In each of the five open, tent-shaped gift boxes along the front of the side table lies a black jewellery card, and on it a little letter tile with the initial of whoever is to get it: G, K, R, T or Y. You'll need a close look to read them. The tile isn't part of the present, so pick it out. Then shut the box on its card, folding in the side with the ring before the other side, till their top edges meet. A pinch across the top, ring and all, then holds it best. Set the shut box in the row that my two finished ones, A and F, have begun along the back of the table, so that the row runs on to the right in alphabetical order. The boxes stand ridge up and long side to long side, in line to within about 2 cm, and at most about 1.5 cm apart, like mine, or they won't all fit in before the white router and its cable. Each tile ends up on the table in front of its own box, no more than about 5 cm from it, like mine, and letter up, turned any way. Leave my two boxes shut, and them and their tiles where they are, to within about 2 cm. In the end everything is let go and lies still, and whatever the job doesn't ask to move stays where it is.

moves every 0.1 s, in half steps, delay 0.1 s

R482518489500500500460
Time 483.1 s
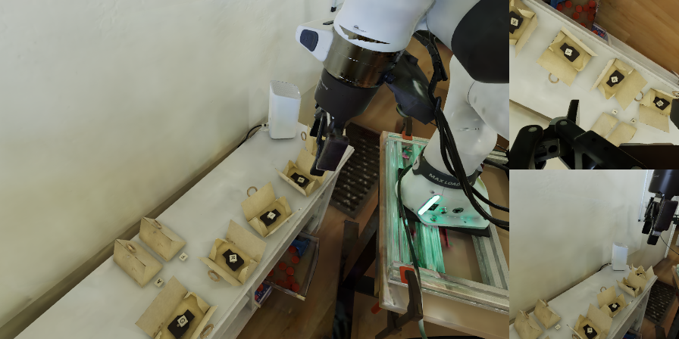C548 R527589339486599507487505401088e651497355

R463536478500500500460
R445552467500498500460
R435564461500498497460
R430566460500492497465
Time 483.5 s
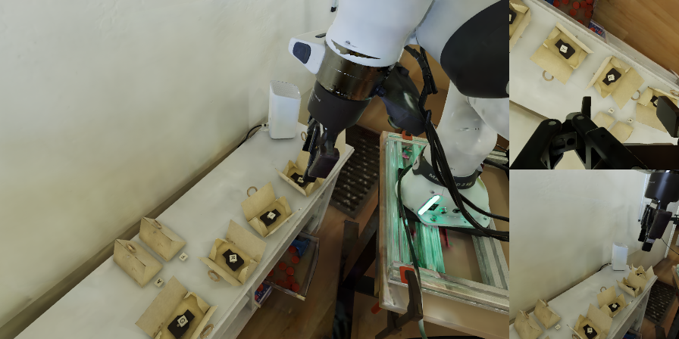C548 R524594336485599506489505401062e645494354

R423562461501488494474
R421560462501484494483
R418560461501480494493
R417560460501476494500
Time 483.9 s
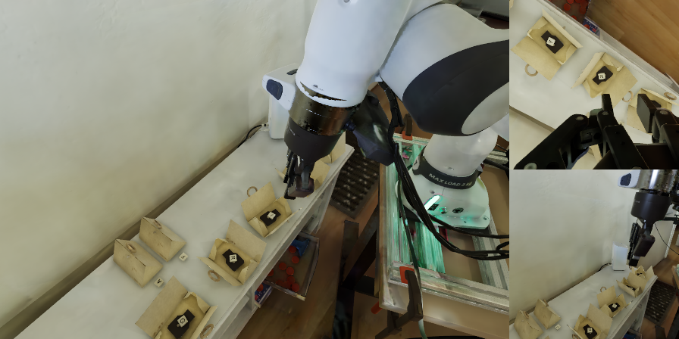C548 R516603330486599505495505400031e629490354

R419562459500474493500
R417562457500474493500
R417562457500474493500
R417562457498472494500
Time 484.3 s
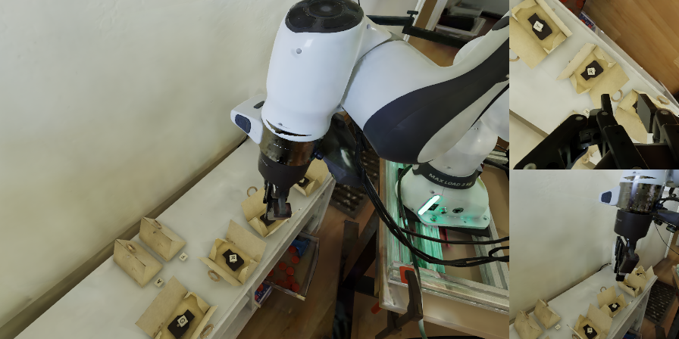C548 R507612325489599505507506400032e611488355

R416564456498472494500
R416564456498474494500
R418564454498474494500
R418564454498474494500
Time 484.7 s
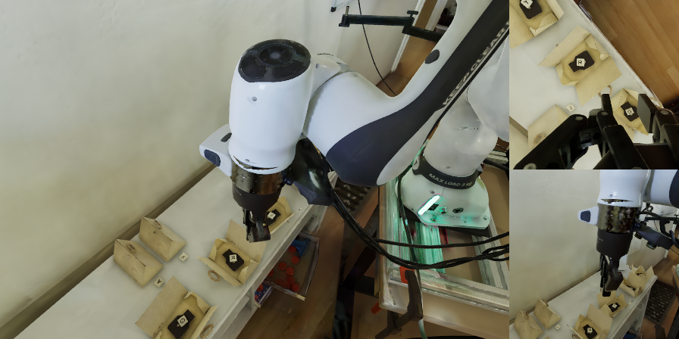C548 R497621320491600504520506402032e593491358

R418564454496474495500
R416564456496474495500
R416564456496474495500
R417564457499474496500
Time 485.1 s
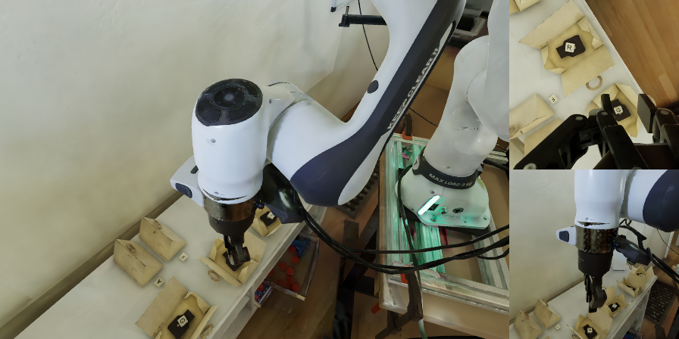C548 R488630314494600502532504405032e576497360

R419566456499472496500
R420566457501472494500
R421566459502472493500
R421564462502472493500
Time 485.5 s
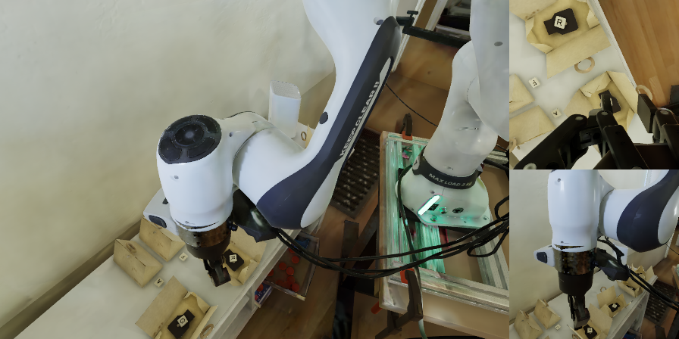C548 R479639307495600499543501410032e562506361

R419564463504472495500
R419564463504472495500
R419566463504472495500
R438548474503480498500
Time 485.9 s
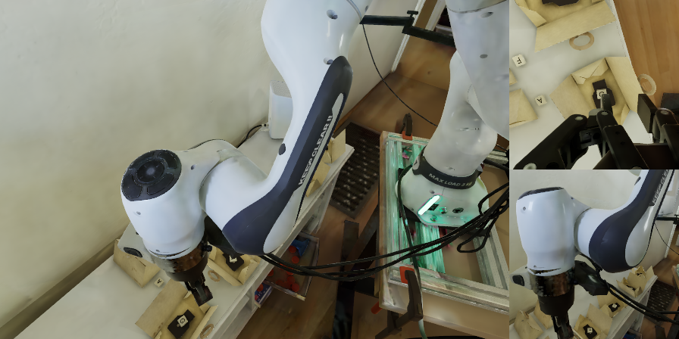C548 R470648302499600499555500416032e552517359

R439544476503484498500
R444538479504488499500
R446534481504490499500
R456524488506492501500
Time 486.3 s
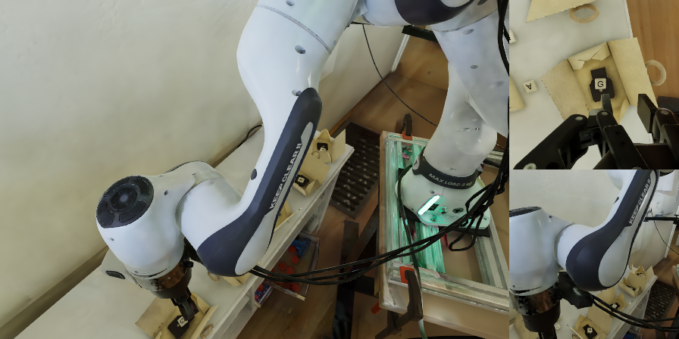C548 R463655297500600498560498420032e545526357

R460524490506494501500
R465520494506496501500
R466518495506496501500
R469516496506496501500
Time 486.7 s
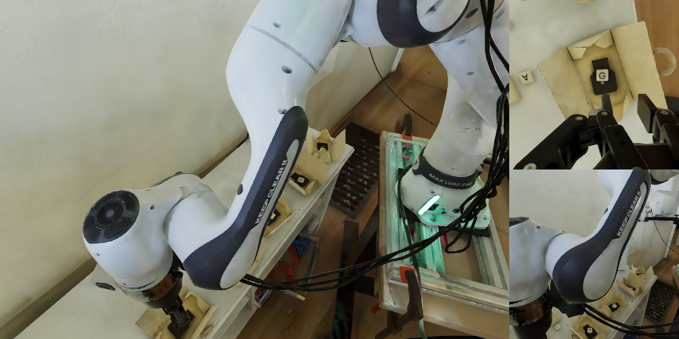C548 R459659295501600498561498421032e542532355

R470514497506496501500
R472512496506496501500
R473512498506496501500
R473512498504496502500
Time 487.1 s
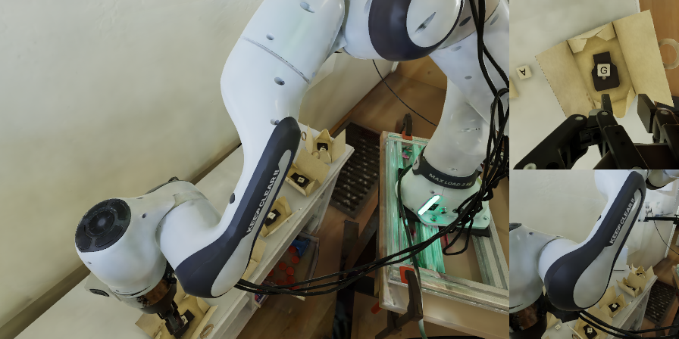C548 R457661294501600498561498421032e541535353

R478508501504496502500
R482504503506496501500
R486500505506496501500
R488498507506496501500
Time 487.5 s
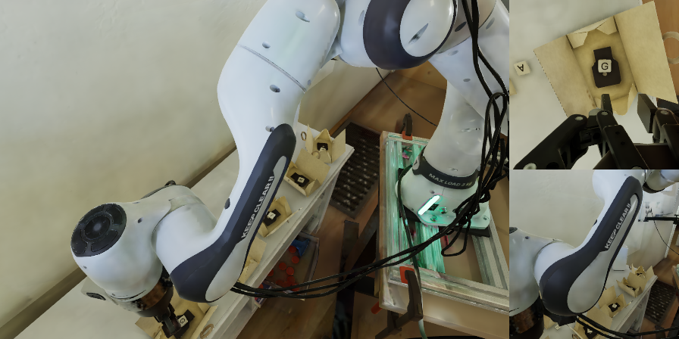C548 R455663293501600498561497421032e540538352

R489498506506496501500
R490498507506496501500
R491498504
R494500502
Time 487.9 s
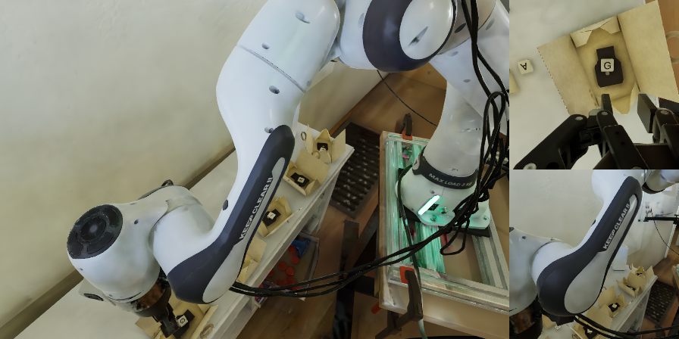C548 R455662293501600499562499422032e540538352

hold
hold
hold
hold
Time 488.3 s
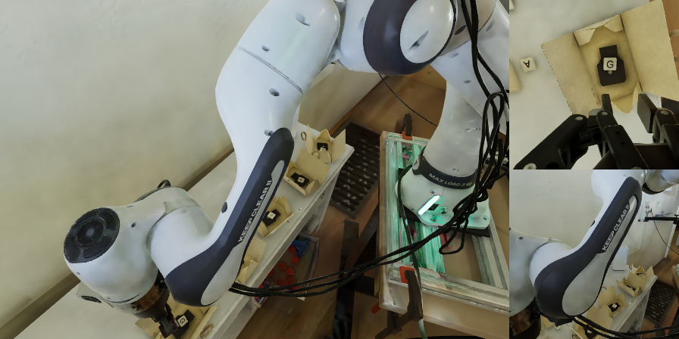C548 R454662293501600500563500422032e540539351

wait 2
R510522510
R519544518
R523568520
R524582519
R518584511
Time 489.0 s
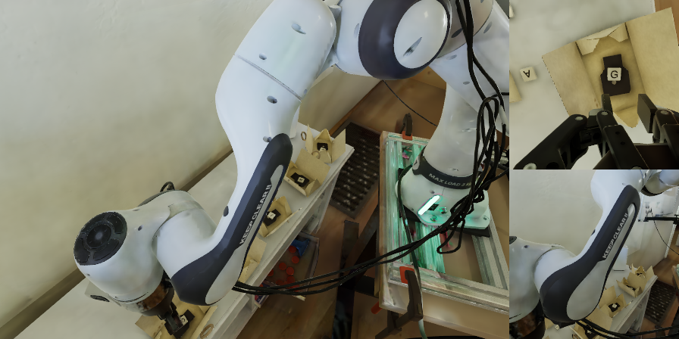C548 R456668296502600502563500422032e539541351

R512574503
R506560498
R501536494496502505500
R496528491496502505500
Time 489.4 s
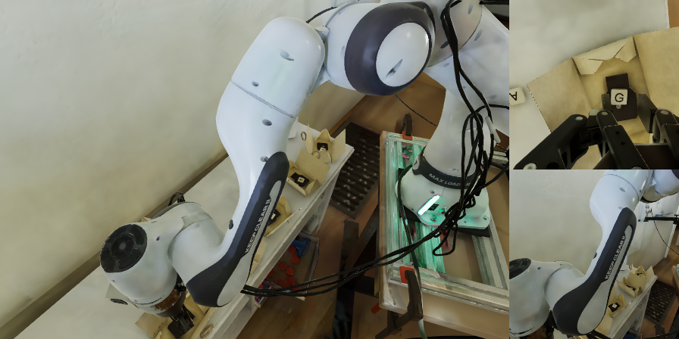C548 R458680298503600501564499423032e537546351

R494522492498504504500
R494522492498504504500
R492524493498504504500
R492524493498504504500
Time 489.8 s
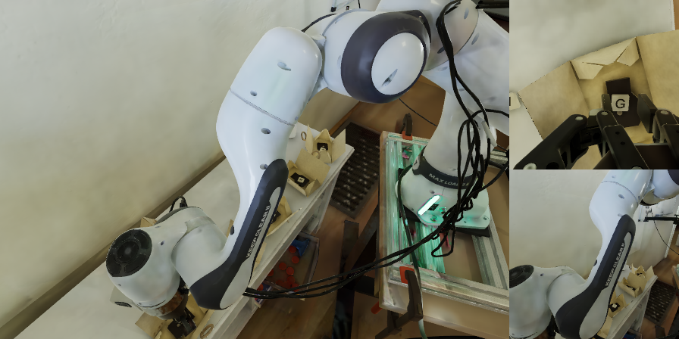C548 R459683298502600501564499423032e536548351

R492520493498504504500
R492520493496504505500
R493520490496504505500
R494516492498504504500
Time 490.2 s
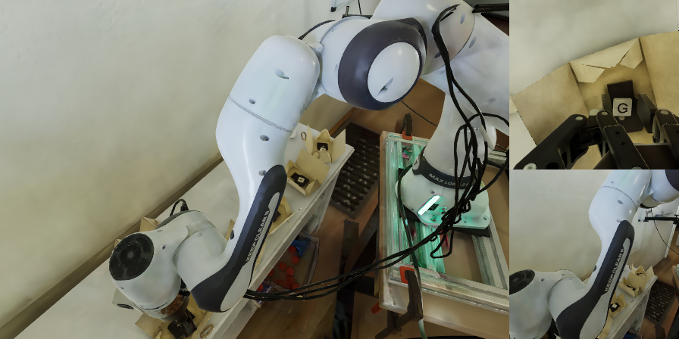C548 R458686298502600501564500423032e536550350

R494510492498504504500
R494504492498504504500
R492502493498504504500
R494502495498504504500
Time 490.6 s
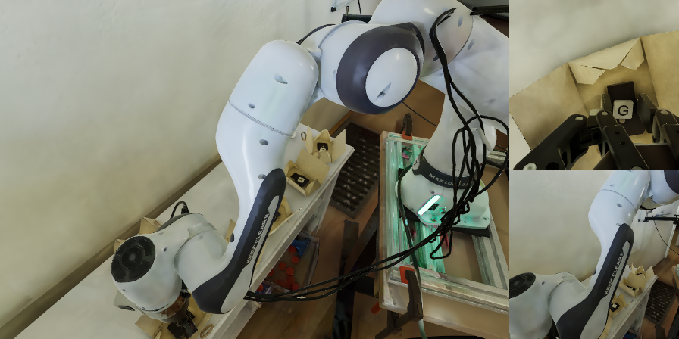C548 R458687298502600501564500423032e536551350

R494502495498504504500
R496502495
R499502496
hold
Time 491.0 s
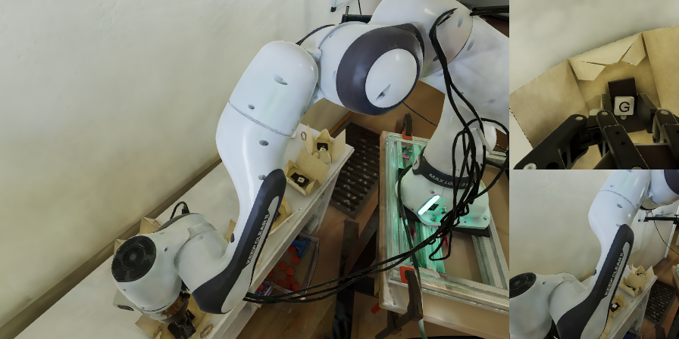C548 R457687297501600501563500422032e536552350

hold
hold
hold
hold
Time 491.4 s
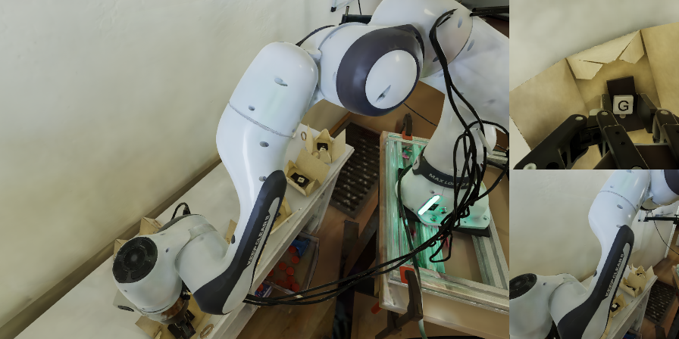C548 R457688297500600500562500422032e536552350

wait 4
R503498500500500500468
R501498502500500500468
R501498502500500500470
R504500502500500500480
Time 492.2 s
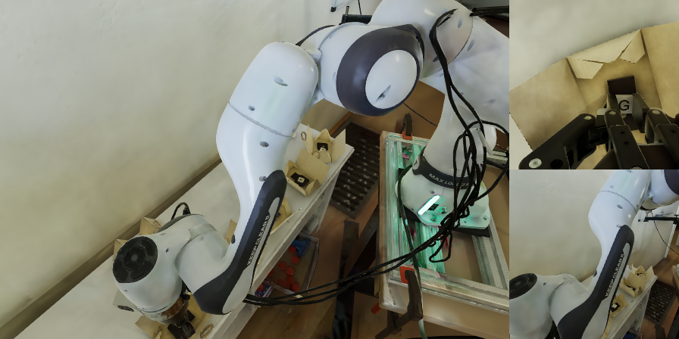C548 R457687297500600500562500422019e536552350

R504500502500500500482
R504500502500500500482
R504498502500500500482
R504498502
R504498502
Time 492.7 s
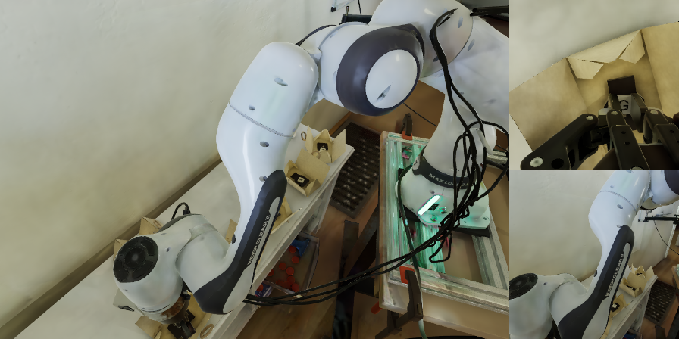C548 R457687297500600500563500422017e536552350

hold
hold
R500454503
R499408506
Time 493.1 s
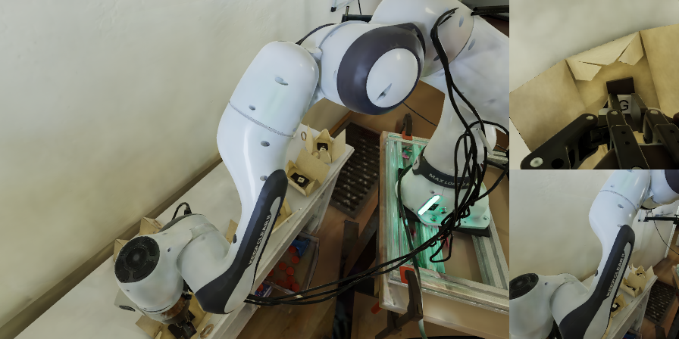C548 R458687297500600500563500422017e536550350

R500382523500510500490
R507370540500520497490
R520394563498528494490
R529422578497530492490
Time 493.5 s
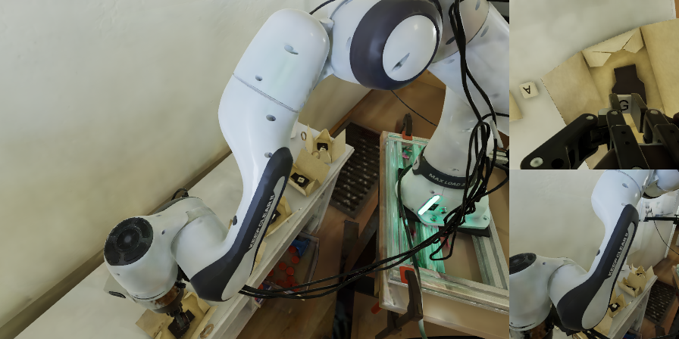C548 R455674300497600501559503419017e538541352

R534452587497530492490
R532472589495528494490
R528480587495528496490
R523482583496530498490
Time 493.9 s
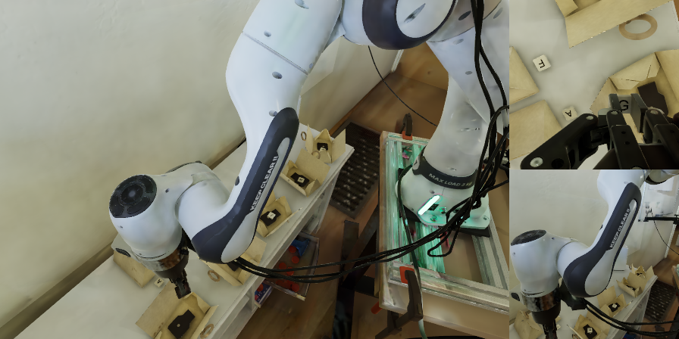C548 R458667315499600502546502411017e542532359

R520482583496530498490
R516478581494530499490
R515478579494528499490
R514478582494528499490
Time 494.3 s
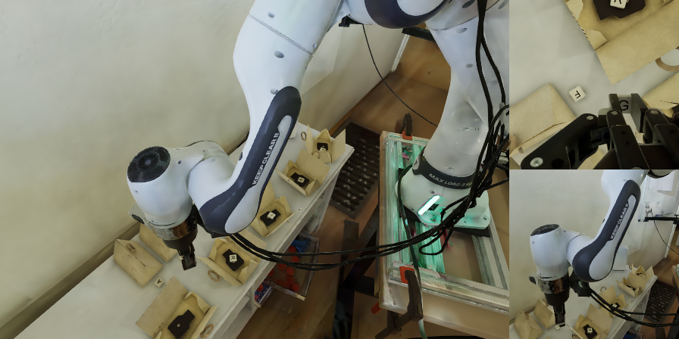C548 R461667329500600502533502406017e544527365

R511478582496528501490
R511480582496530501490
R511492577496530501490
R510506573496530501490
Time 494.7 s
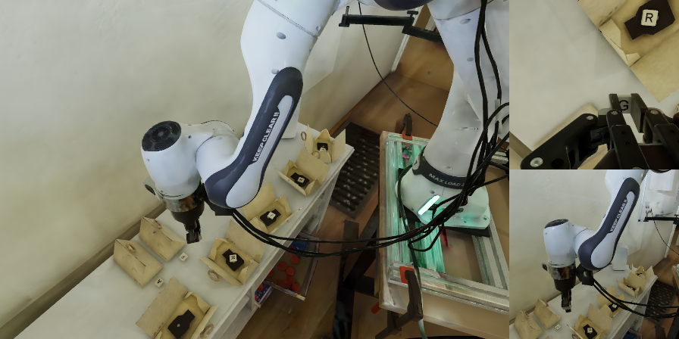C548 R464666344500600502519502402017e547523370

R507534555496528501490
R502556539493528500490
R495570514493526500490
R488576494493522500490
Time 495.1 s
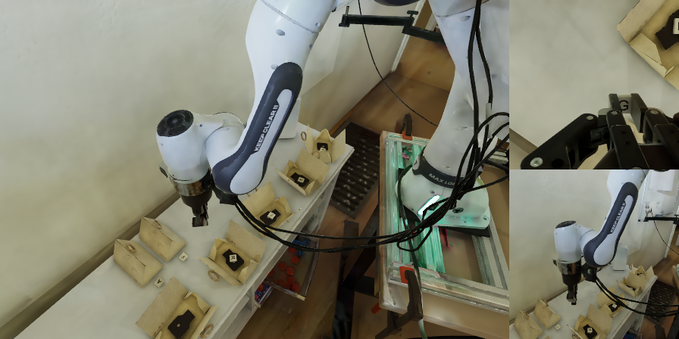C548 R467670356500600503505503400017e547523373

R484574485494516502490
R476554481496510501490
R471544482496506501490
R467536483
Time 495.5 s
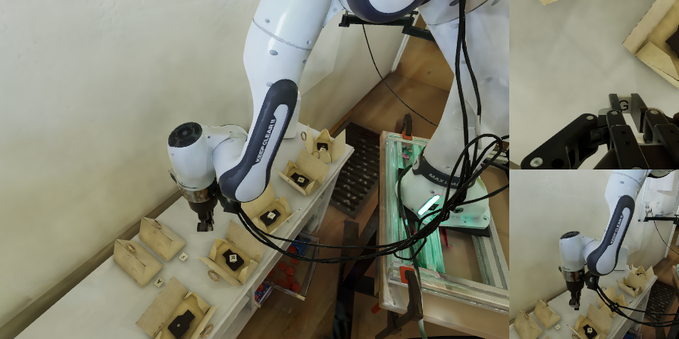C548 R469679357501600501497501400017e544528373

R468534484
R469534486
R471532485
R471532485
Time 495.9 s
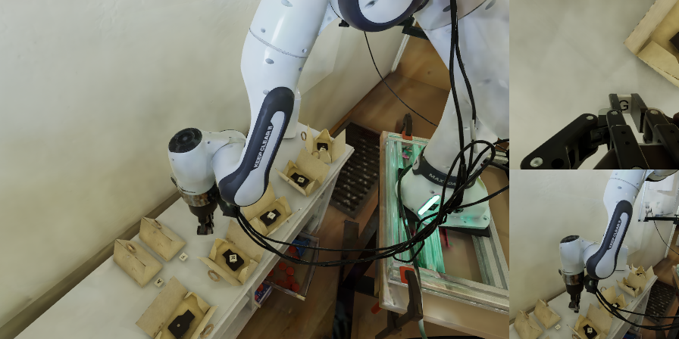C548 R469683356501600501497501400017e543531373

R471530485
R472530486
R472524486
R472520486
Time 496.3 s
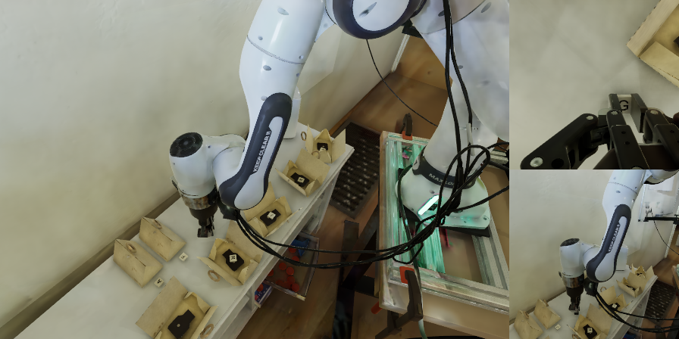C548 R469686356501600501497501400017e541533373

R472514486
R472512486
R472510486
R472510486
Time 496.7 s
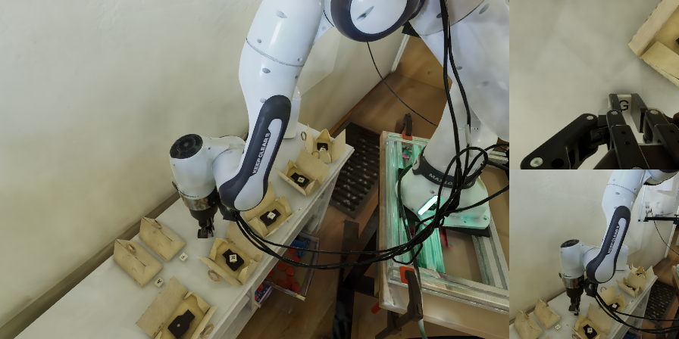C548 R468686356501600501497501400017e541534373

R476510488
R484508492
R493506498
hold
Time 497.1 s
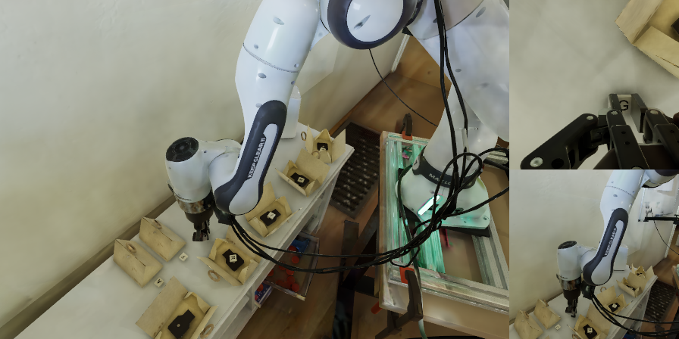C548 R465688354500600500495500400017e540536372

R502498503
R502496503
R504494502
R506496501
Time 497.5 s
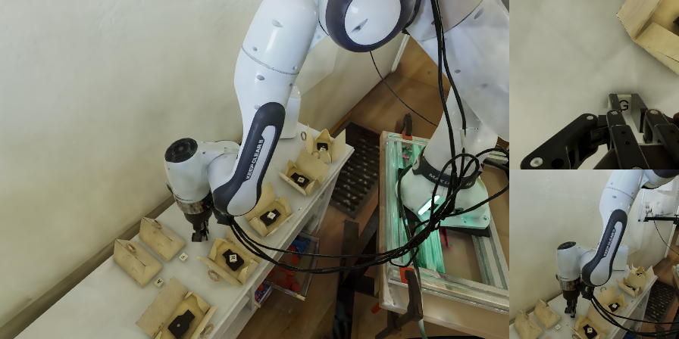C548 R464688354500600500496500400017e540537372

R506496501
R506496501
R503496500
R503494500
R503494500
R503494500500500500540
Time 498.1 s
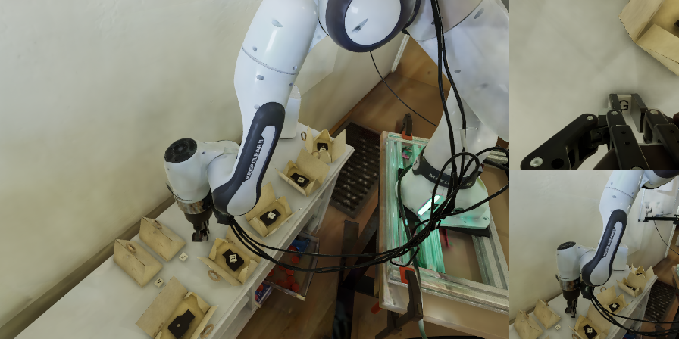C548 R465688355500600500496500400017e540537372

R503494500500500500540
R503452498500500500540
R503410498500500500540
R506386481500498500540
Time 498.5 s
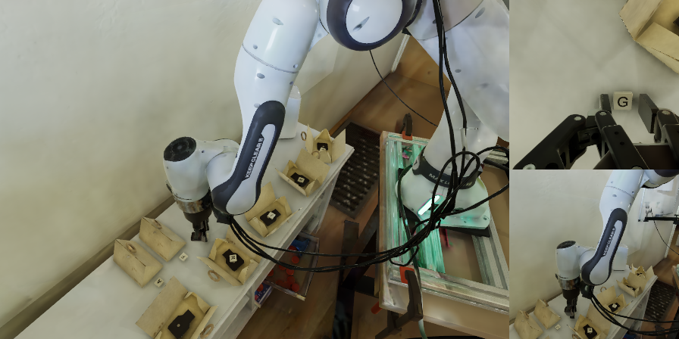C548 R464686355500600500496500400038e540535371

R509376466501494502540
R513400445504482502536
R515430431507470502528
R514464419508462504519
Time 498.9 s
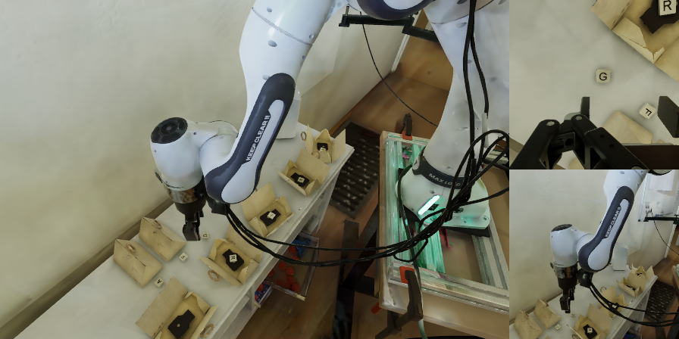C548 R463670349499600501501501400073e546525369

R509484413511456504511
R505496414512454506500
R499498416512454506500
R493496418512454506500
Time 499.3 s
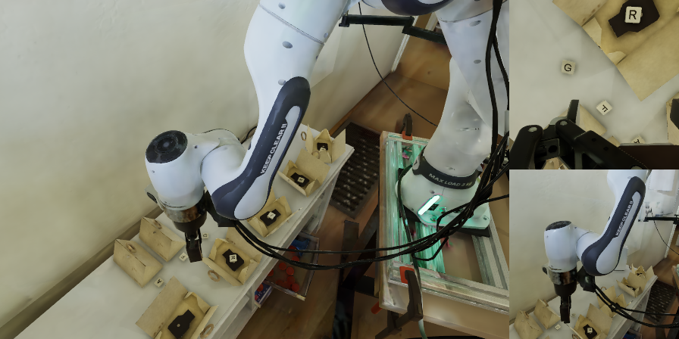C548 R465666335497600504521505402088e547522363

R489496418513454508500
R484494416513454508500
R483496415512454509500
R480500414512454509500
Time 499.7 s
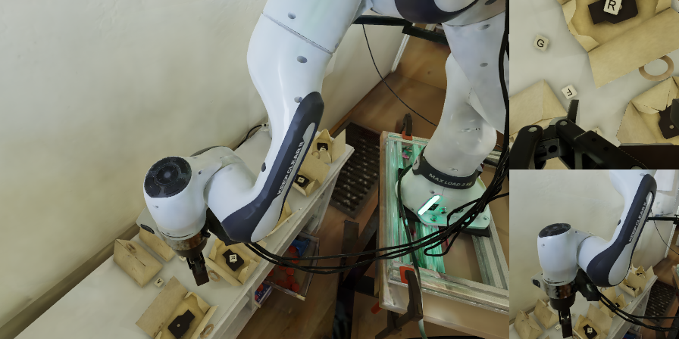C548 R465664322493599508543510410088e548522356

R479502413510454507500
R478506411510452507500
R477508410510452507500
R478510414510456507500
